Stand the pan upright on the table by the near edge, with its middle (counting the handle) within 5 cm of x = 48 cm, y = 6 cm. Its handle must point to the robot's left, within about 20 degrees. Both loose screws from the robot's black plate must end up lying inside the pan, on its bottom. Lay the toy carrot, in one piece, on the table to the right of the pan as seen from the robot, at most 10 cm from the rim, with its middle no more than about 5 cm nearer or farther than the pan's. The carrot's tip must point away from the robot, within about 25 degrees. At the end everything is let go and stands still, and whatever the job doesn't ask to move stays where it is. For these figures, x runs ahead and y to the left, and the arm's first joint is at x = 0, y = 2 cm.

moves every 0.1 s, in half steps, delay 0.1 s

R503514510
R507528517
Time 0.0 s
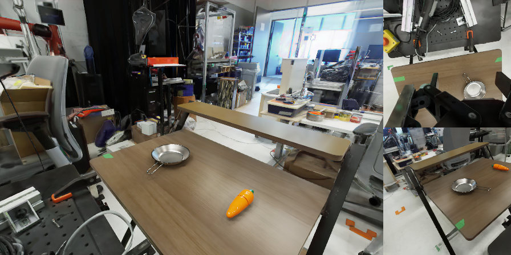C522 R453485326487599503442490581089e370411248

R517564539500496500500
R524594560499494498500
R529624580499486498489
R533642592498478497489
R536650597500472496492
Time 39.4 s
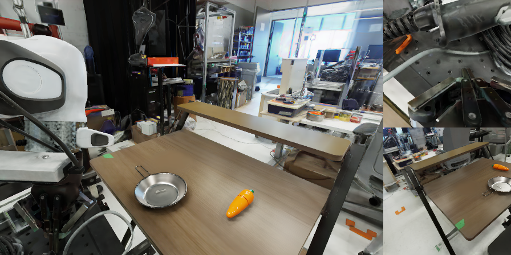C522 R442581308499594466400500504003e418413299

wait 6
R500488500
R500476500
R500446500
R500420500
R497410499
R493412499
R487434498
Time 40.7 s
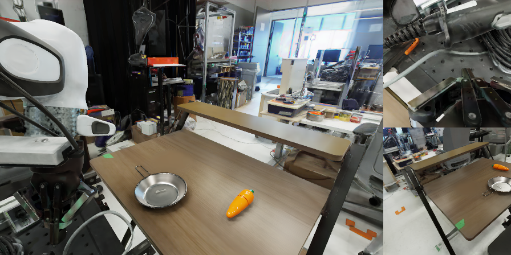C522 R444573309500594465400502504003e413409291

R486458496
R485476494
R488486495
R490488494
R491490496
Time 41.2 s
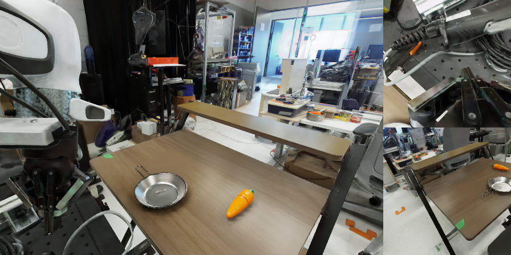C522 R443569309500594466400502504003e409406283

R495490498
R497492499
R500494500
hold
hold
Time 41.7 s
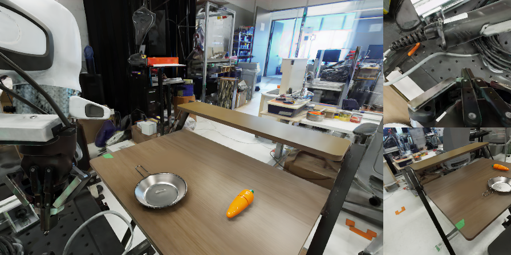C522 R442568309499594466400500503003e408406282

hold
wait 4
R512502514
R526504527
R556506556500514500496
R582510580500528500496
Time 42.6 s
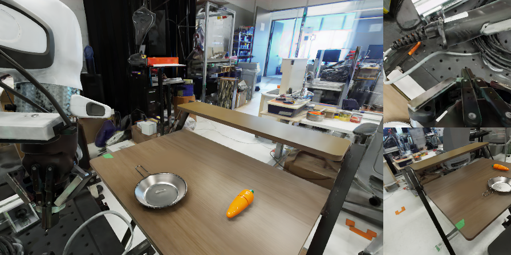C522 R443567310498594467400500505003e408406283

R602518597496554500496
R612526602494572501496
R616534605492586502496
R616538605489592501496
R613546604489596501496
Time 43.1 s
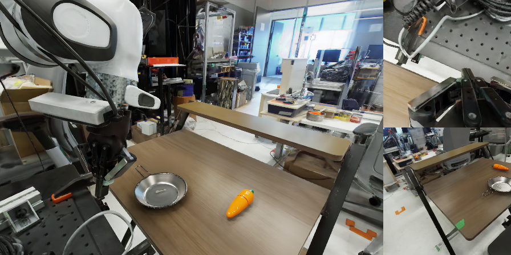C522 R459565327485595473410498542003e415410293

R611552605489598501496
R605574602489590501496
R602594597489584501496
R576608570489558501496
R551618547489536501496
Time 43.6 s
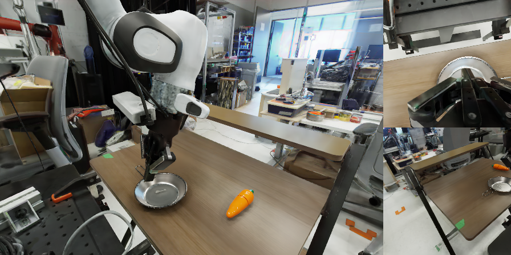C522 R478572346471595487450496586003e429422308

R527604524489520501496
R515586515491510500496
R513560511493506499496
R514540508494506497496
R514530508495506496496
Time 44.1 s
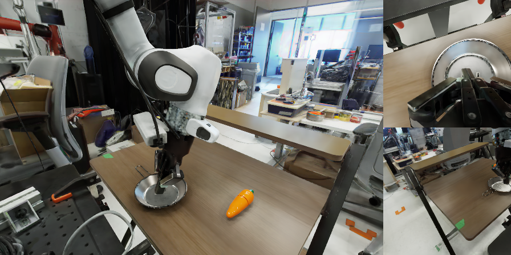C522 R480583348468594486455498589003e435431315

R510526506495506496497
R509526504495504496496
R508526502495504496496
R507526501
R507520501
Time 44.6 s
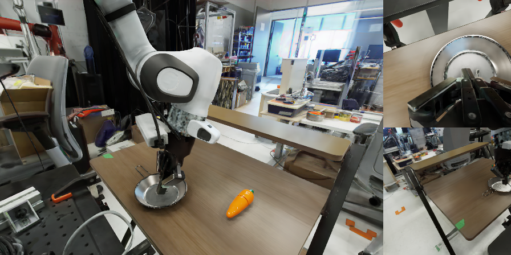C522 R481585349468594486457499590003e436432316

R504512500
R503504501
hold
R500496500
R499496498
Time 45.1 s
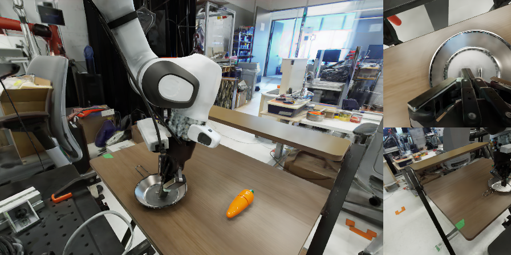C522 R482587349469594486458500591003e437434317

R498496497
R498496497
R500496496
R500496496
R500496496
R500496496
R500496496
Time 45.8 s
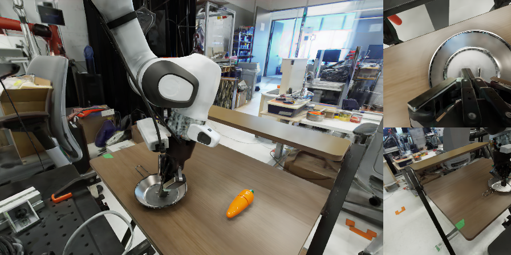C522 R481587349469594485457500590003e437434317

R500496496
R498496497
R497496499
R497496499
R497496499
R496496497
R496498497
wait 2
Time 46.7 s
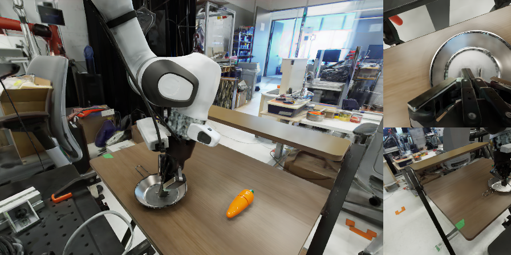C522 R481587349469594485457501590003e437434317

hold
hold
hold
R501500502500500500514
R501500502500500500511
R501482502500500500510
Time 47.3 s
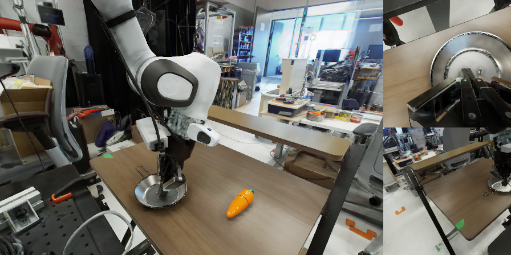C522 R481586349469594485457501590014e436433317

R501464502
R515426498502498499500
R527392494502496499500
R570388486507486492518
R607394479509476483518
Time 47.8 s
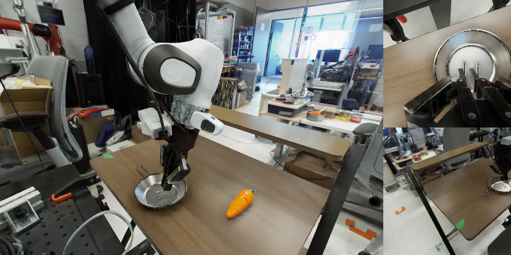C522 R487576349473595486455501589018e435429314

R639430475515466478534
R659464473519458476525
R676496475522456474536
R683516476524454473526
R670542481519462480517
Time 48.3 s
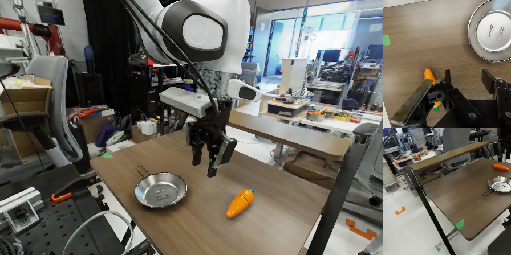C522 R514564344493600494437501577064e436426307

R651564491515470485508
R606576505510480494500
R566582516508488498500
R536566523505492502500
R523546524505496502500
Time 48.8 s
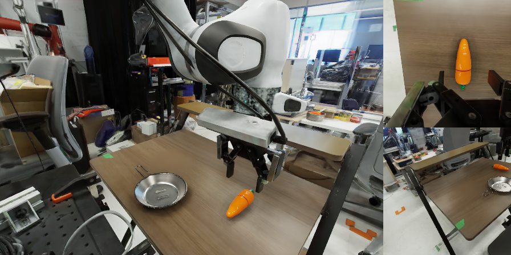C522 R531571340501600497428502570072e445432306

R517528523505496502500
R517518518505498502500
R515516515506498503500
R514516513506498503500
R512518509504498503500
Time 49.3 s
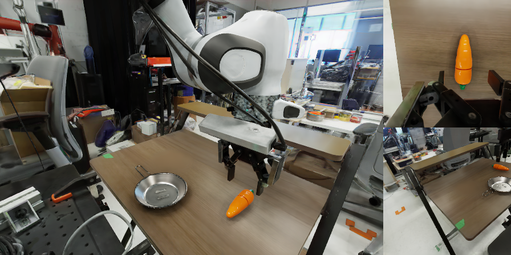C522 R532574342501600499427502569072e447435308

R509516504
R504510503
R501504502
hold
R497494499
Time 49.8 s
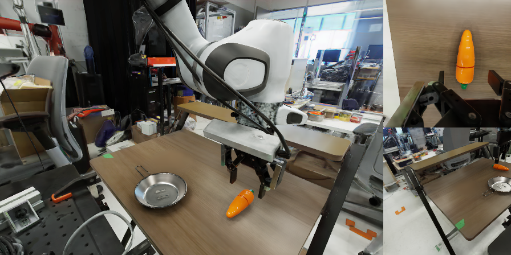C522 R534577343500600499427501568072e449438308

R495494498
R495494498
R494494497
R495494498
R495494498
R496494497
R497494499
R497494499
R497496499
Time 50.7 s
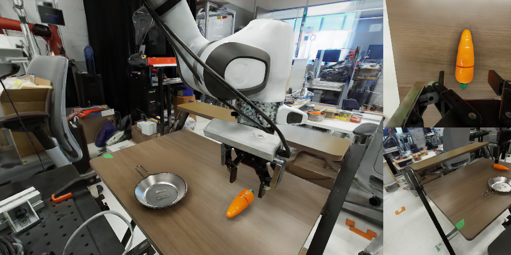C522 R534576343500600499427500568072e449437308

R496498497
R496500497
R496502497
R496502497
R496512500
R497522504
R499544507502502499500
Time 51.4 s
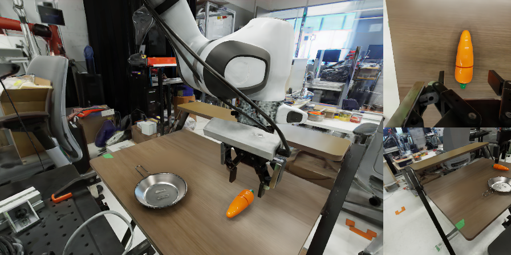C522 R533576343499600499427500568072e449438308

R501564511
R506572510
R512572509
R518556508
R523536508
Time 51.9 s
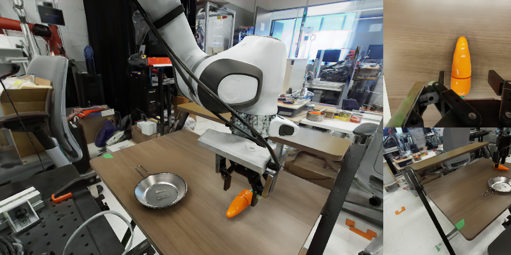C522 R530584343498600499427499569072e450440309

R526522510503502496490
R525514511503502496490
R525512511503502496482
R520514512503502496490
R518514508503502496460
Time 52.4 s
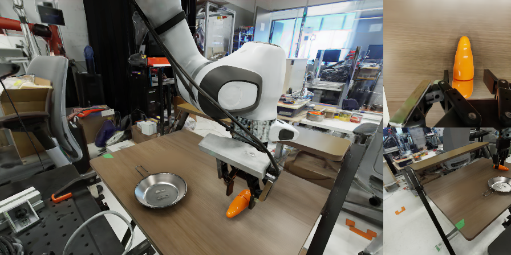C522 R531585343498600499427500569055e451442310

R513512507501502497460
R509508504501502497460
R504502503500500500461
R501500502500500500469
R497500499500500500471
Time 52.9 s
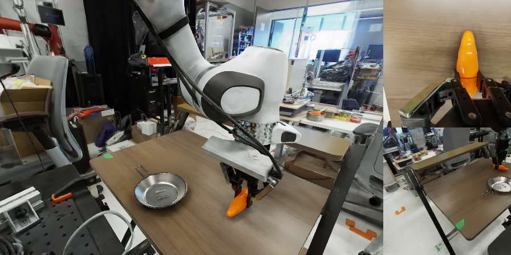C522 R533586344500600500428500569029e452444310

R497500499500500500471
R497500499500500500471
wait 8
R496500497
R496500497
R496500497
R496500497
R496482497500502500490
R496464497500504500490
R483444491500532500490
R473426485498560501490
R462426480498584501490
R453430478498598501490
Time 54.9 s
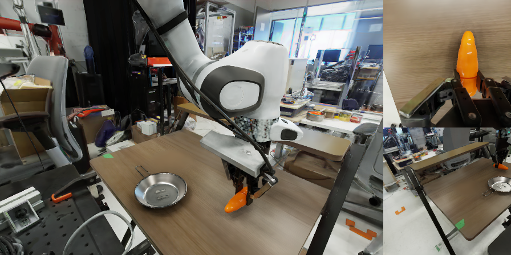C522 R533583344501600501441500581029e450442310

R444444478499606503490
R444454478499608503490
R449462478499610503490
R452466479499610503490
R454468480498610501490
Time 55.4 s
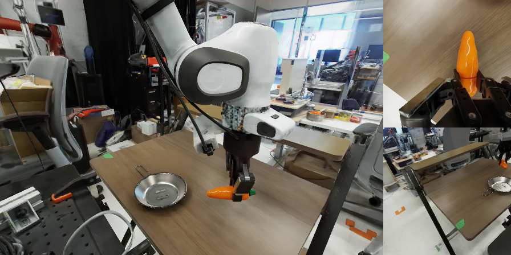C522 R525578340500600500512500599029e442435313

R454470480500610500490
R455470481500610500490
R456472483502610499490
R457472485502610499490
R457472485502610499490
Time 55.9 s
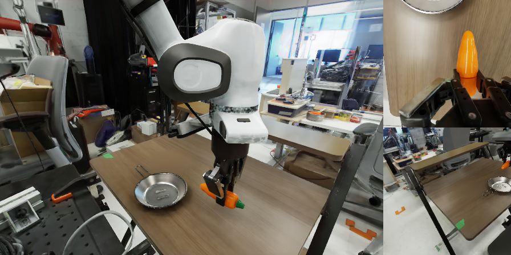C522 R518577336499600499574501567029e435432317

R458474487502610499490
R459474488502610499490
R460476490502610499490
R458478491503610498490
R458480491503610498490
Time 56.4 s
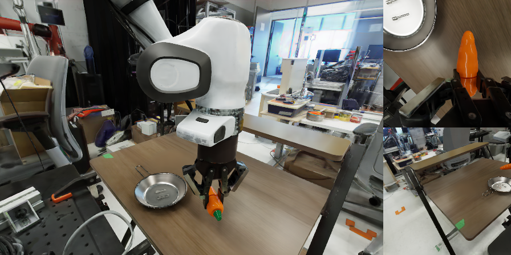C522 R512577332499600498600501510029e429431320

R458484491503610498490
R455494489503608498490
R449504487503606498490
R457524489503578498490
R468538492501550497490
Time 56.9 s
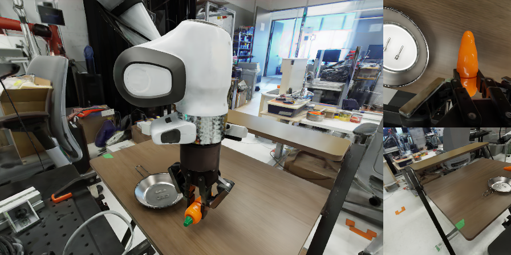C522 R502580328499600499580501440029e424431323

R486538499501526497490
R498534505501512497490e514522513
R507520512
R513506516
R517496518
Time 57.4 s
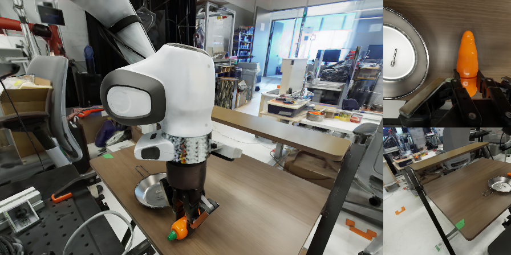C522 R499587325500600498573499432029e424434326

R514496517
R514496517
R512496518
R512496518
R512496518
R512496518504500500525
R512496518504500500525
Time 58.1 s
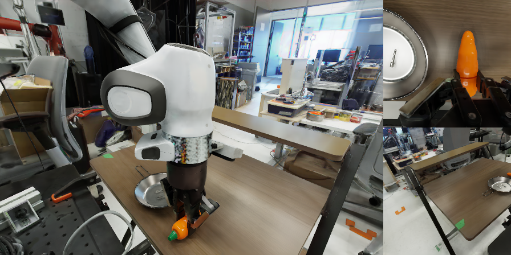C522 R499587325500600498573499432029e424434326

R512478518504500500525
R514462517504500500517
R514422517504500500516
R511386515504500500508
R499358519505500502525
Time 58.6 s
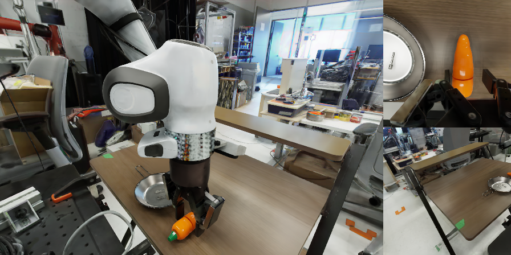C522 R502584325501600497573497432059e423432325

R483346519507500505519
R470366517508500507524
R464392513509500509514
R464430509508500510505
R467458507505500509500
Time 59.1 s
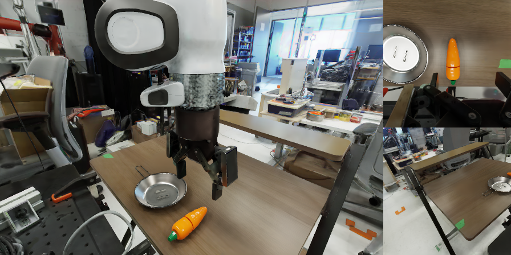C522 R504561327503600498573497431089e414421316

R472476504504498507500
R478484505501498506500
R481484506501498506500
R483482507503498505500
R486482508
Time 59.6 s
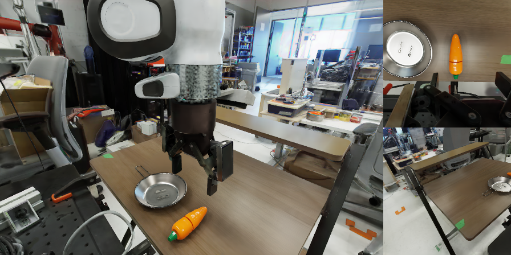C522 R502560327501600498573498432089e413419313

R490486508
R493490504
R497496502
hold
hold
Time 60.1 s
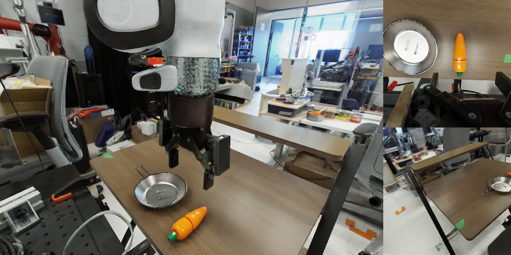C522 R500558328499600501573501432089e412417311

R503504498
R503504498
R503504498
R503504498
R504504500
R504504500
R504504500
R504504500
R504504500
R504502500
R504502500
R504500500
R505498502
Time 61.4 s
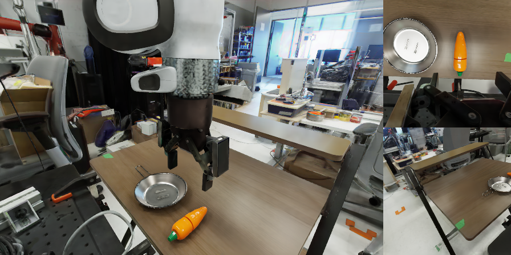C522 R500559327499600500573501432089e412417311

R505498502
R505498502
R503498501
R503500501
hold
